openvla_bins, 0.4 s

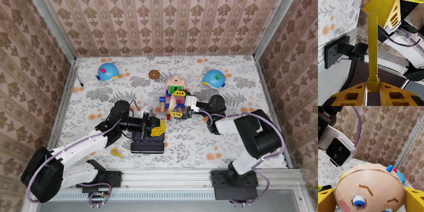R 60 -10 863, -98 -18 5, 18 -98 12, 70. L 15 91 802, 98 14 10, 18 -73 -66, 11. Camera 958, -3 -49 -87

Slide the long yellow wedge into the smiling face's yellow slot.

128 128 128 128 128 128 79 131 123 130 133 134 129 0
